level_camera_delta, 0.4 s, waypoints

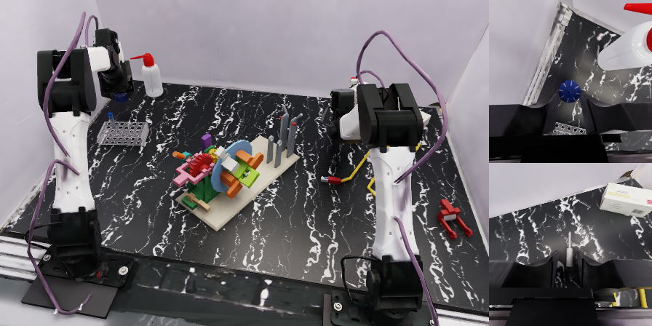R 329 698 903, 46 37 81, 87 1 -50, 42. L -398 653 1008, -18 71 68, 97 1 24, 43. Camera 716, 0 69 72, 100 0 0

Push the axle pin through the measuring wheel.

R501505497497500500458 L500500500500500500457
